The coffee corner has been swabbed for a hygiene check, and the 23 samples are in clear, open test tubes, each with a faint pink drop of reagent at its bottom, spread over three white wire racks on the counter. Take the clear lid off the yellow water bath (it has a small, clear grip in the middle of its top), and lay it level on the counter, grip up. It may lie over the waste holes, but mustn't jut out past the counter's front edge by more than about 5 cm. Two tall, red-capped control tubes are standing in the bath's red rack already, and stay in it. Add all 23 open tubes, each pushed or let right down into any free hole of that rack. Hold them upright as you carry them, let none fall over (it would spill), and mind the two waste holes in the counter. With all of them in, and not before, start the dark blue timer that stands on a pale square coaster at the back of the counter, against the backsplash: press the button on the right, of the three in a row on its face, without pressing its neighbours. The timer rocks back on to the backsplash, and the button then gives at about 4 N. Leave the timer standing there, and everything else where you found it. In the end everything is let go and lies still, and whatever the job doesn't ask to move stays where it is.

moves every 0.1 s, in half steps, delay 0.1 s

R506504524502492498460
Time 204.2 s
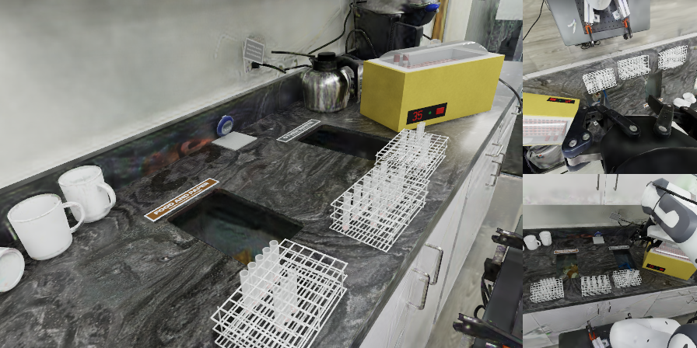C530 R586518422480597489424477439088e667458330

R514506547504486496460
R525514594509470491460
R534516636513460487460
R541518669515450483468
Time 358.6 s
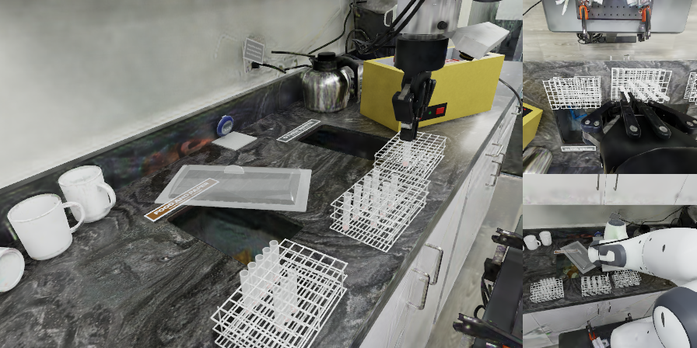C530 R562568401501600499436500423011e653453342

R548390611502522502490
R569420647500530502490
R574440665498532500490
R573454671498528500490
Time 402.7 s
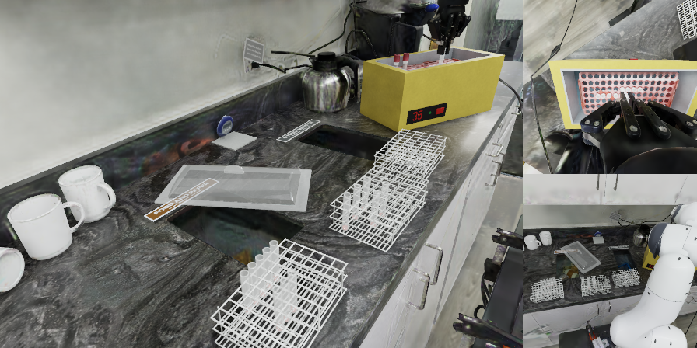C530 R622560516500600501407500462011e628469398

R500522504
R500524504
R500524504
R500522504
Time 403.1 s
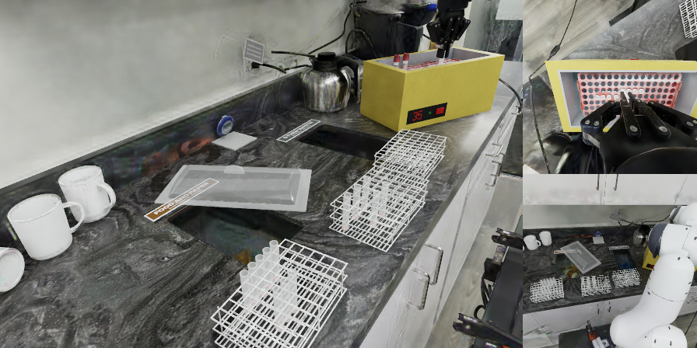C530 R623562516500600501407500462011e627469398

R500524504
R500526504
R500522506
R500524506
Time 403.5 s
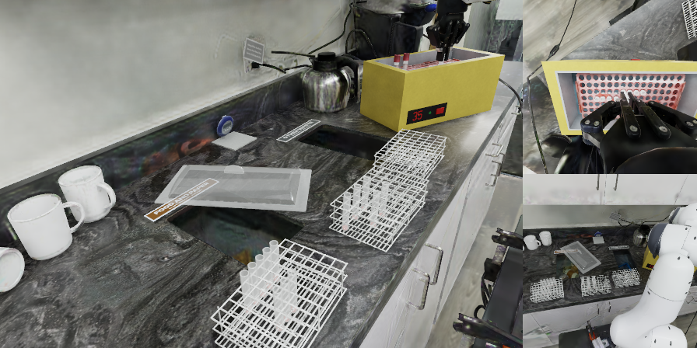C530 R623564516500600501408501462011e627469398

R500524506
R500522506
R500518506
R500512506
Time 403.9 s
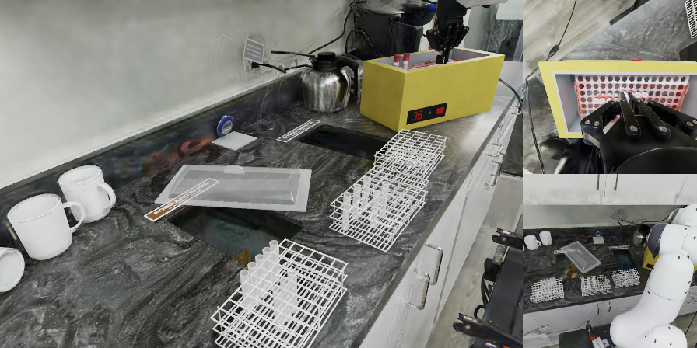C530 R623567516501600501408501462011e627470399

R498510506
R498508506
R498508506
R498506506
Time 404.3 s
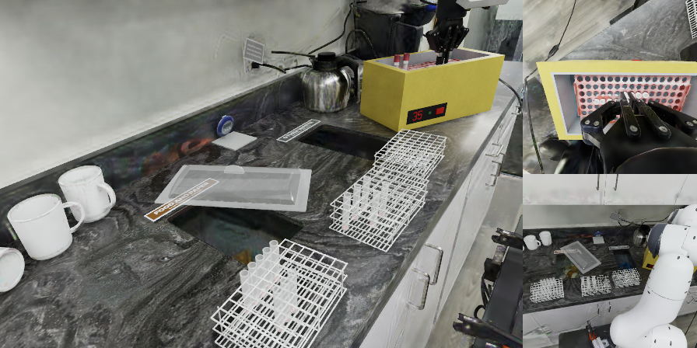C530 R623567516501600500408501462011e627470399

R498502506
R498498506
R500496506
R500496506
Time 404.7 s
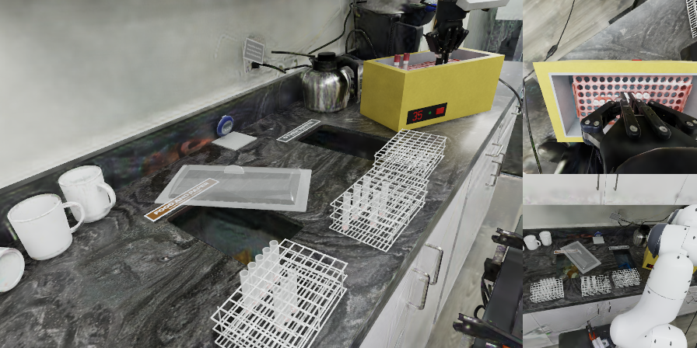C530 R623568516500600500407500462011e627470400

R500498504
hold
hold
hold
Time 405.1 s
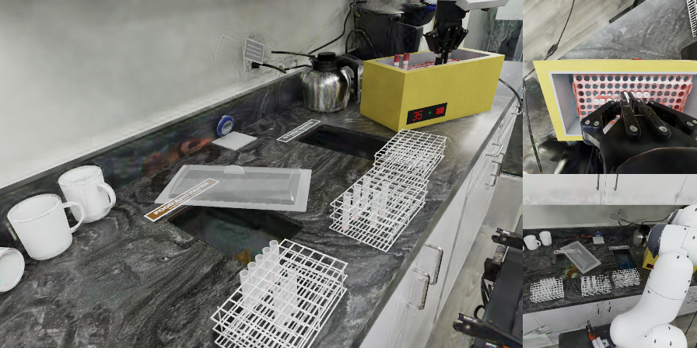C530 R622568516500600500407500462011e627470400

hold
R502498500498500498515
R502498500498500498515
R502498500498500500515
R502500496498502500507
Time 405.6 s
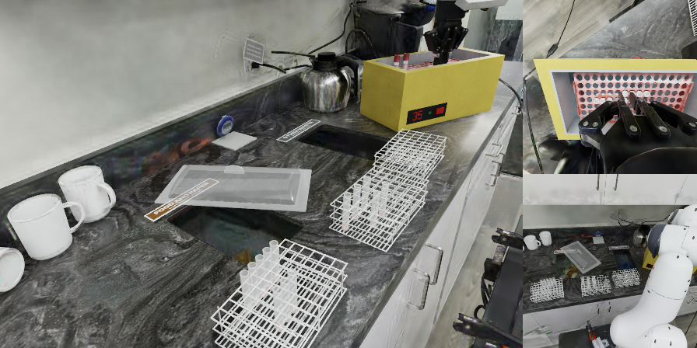C530 R622568517500600501407500462023e626471400

R502500494
R500500494
R500500496
hold
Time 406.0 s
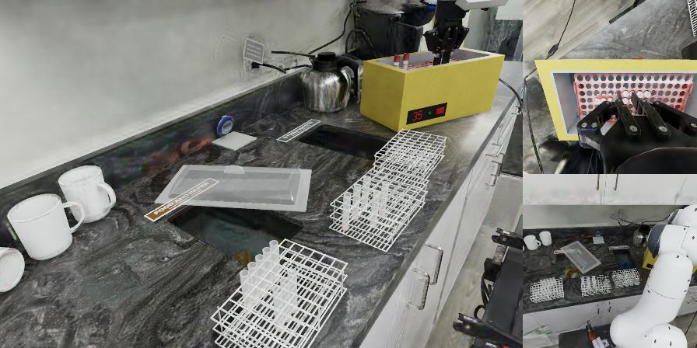C530 R623568517500600500407500462026e626471400

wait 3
R498472498
R498446498
R486404479500498500500
R473370456
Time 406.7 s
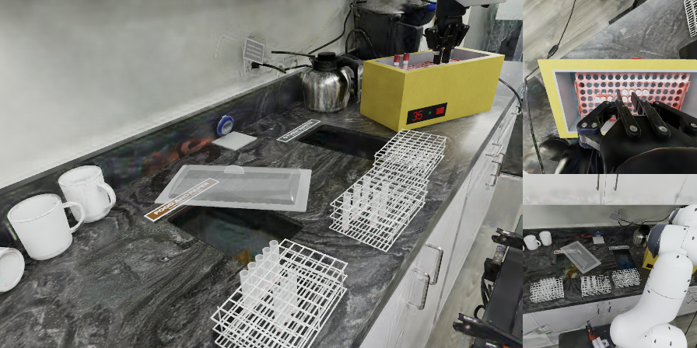C530 R622565517500600499407500462026e627470399

R445386406502492498500
R424416363502488496500
R407456328502484496500
R399484307500482498500
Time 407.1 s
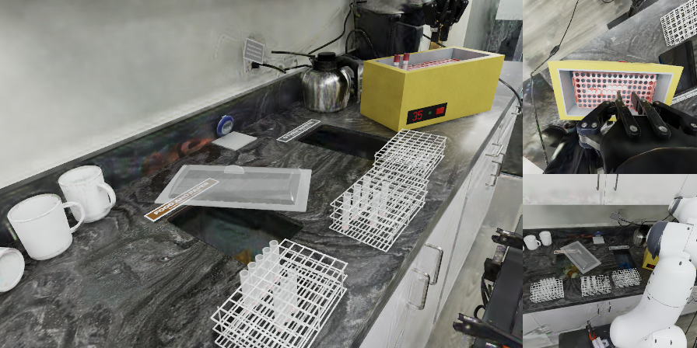C530 R614549508500600500409500458026e629464390

R401498301502482500500
R403504303504482502500
R405512304506478502500
R405520306508476501500
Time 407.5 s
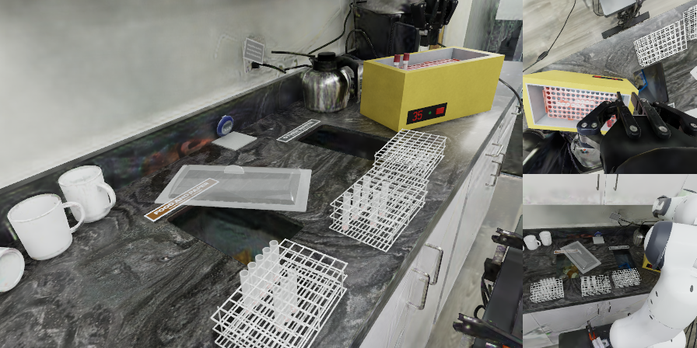C530 R597547483501600496414499450026e633456373

R408530310508474501500
R410538314508474501500
R412542318510474499500
R415542322510474499500
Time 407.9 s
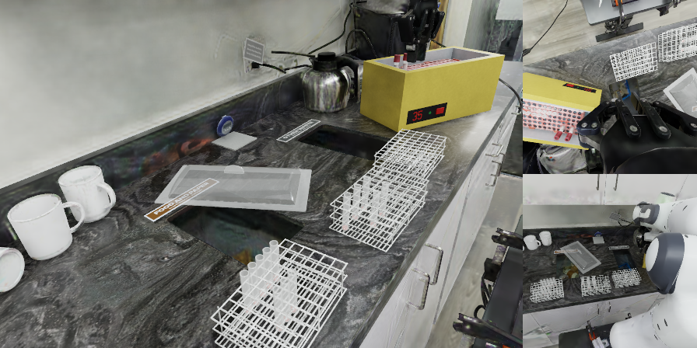C530 R581551457500600495421497439026e640452360

R413542326510476501500
R415542328510480501500
R415542330510484501500
R413542330508488503500
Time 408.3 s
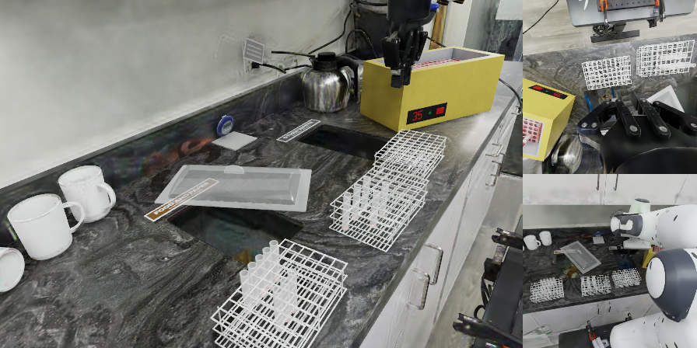C530 R566557432502600496429499430026e644452353

R413542334508490503500
R416542340506492504500
R427546361506494504500
R437552380506496506500
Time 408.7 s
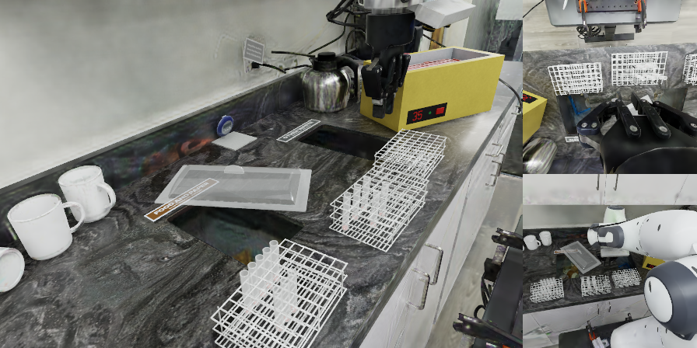C530 R551563407502600498434500425026e644452349

R458566417506498504500
R474578446
R488578473
R495572486
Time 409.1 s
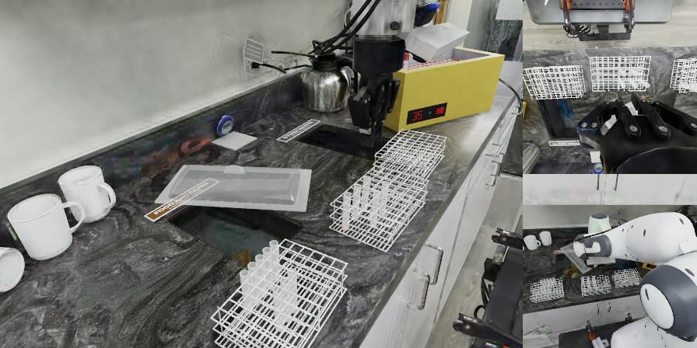C530 R544570395502600499435500424026e641452349

R499558492
R499546492
R499536492
R501528492
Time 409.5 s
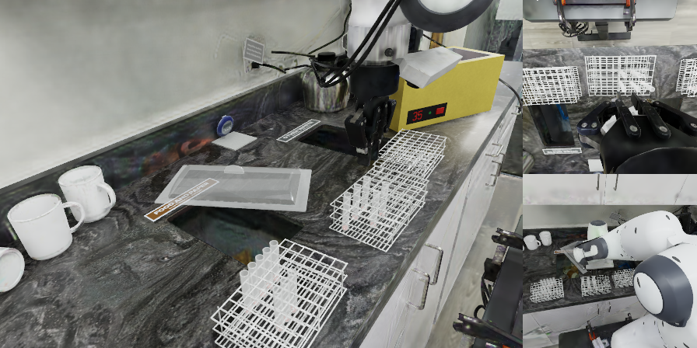C530 R543578394502600498435500424026e636452352

R501524492
R503520492
R503516490
R503514490
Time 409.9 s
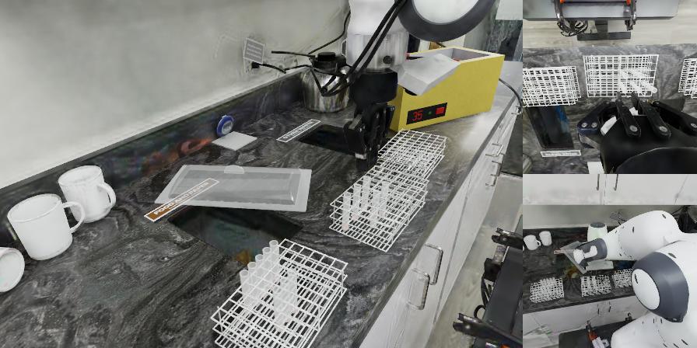C530 R543580395502600498435500424026e634452352

R503512492
R503510492
R503510490
R503510490
R503508492
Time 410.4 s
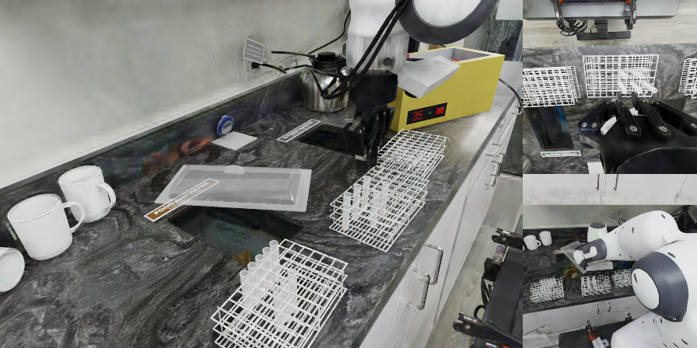C530 R543581394501600499435500424026e634452353

R504504496
R504498500
R504496504
R504494504
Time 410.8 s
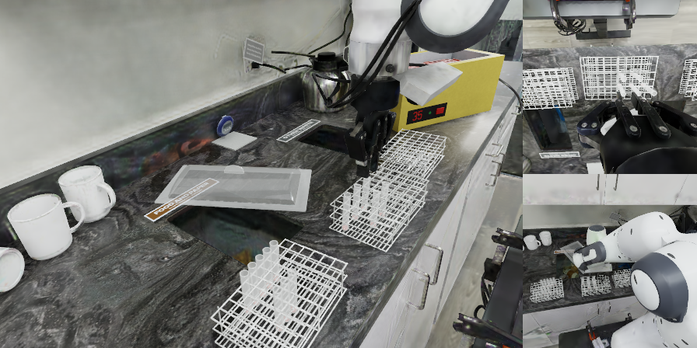C530 R543582393501600500435500424026e634452352

R504494504
R504494502
R504496502
hold
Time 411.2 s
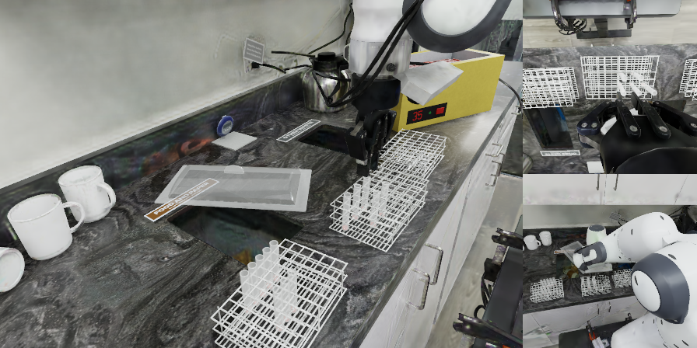C530 R543582393501600500435501424026e635452352

hold
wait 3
R498510502
R496518502498498500500
R496528502
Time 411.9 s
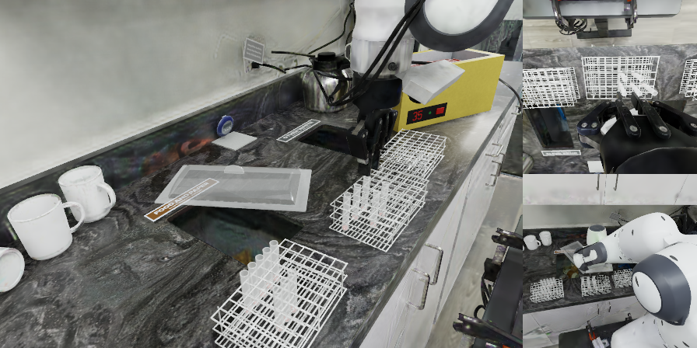C530 R544582393501600501435501424026e635452352

R494538502
R492544503
R490546503
R490540503
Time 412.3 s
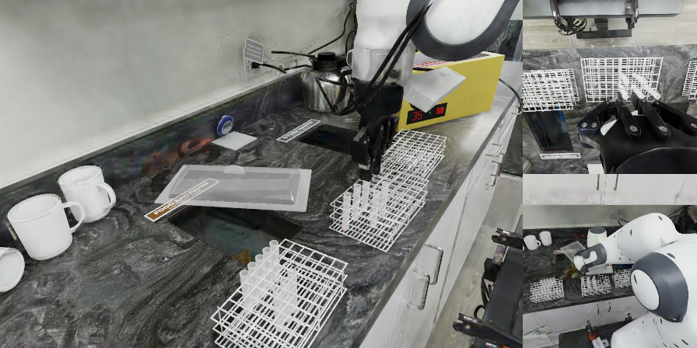C530 R544585393500600500435501424026e634452353

R490534505
R490524505
R490518505
R490514505
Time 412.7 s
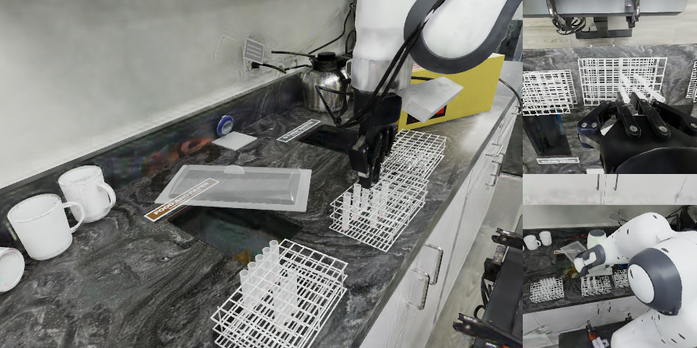C530 R544588393501600500435500424026e631452354

R490512505
R492510505
R492508503
R494502502
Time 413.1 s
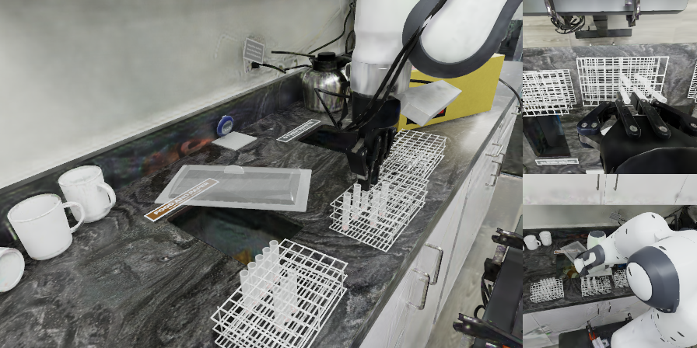C530 R544590393500600500435500424026e630453355

R494500502
R494496502
R496496502
hold
